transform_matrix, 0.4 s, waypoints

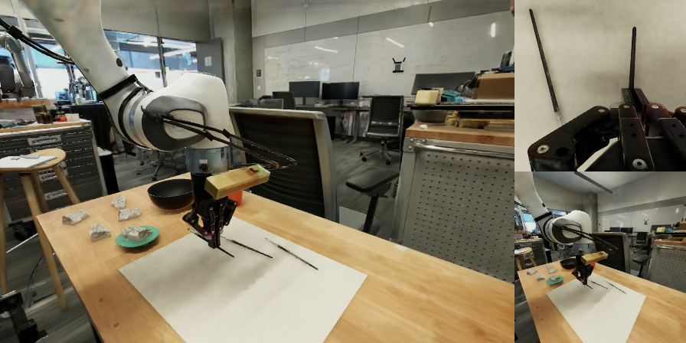R 536 -62 65, -2 -1 -100, -100 2 2, 4. Camera 240 -468 387, 70 64 -31, 67 -74 -2
matrix: -0.019 -1.000 -0.018 0.536 -1.000 0.020 -0.009 -0.062 0.010 0.018 -1.000 0.065; gripper: 0.004

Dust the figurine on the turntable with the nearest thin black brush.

matrix: 0.089 -0.996 0.009 0.500 -0.995 -0.089 -0.037 0.004 0.038 -0.006 -0.999 0.081; gripper: 0.000
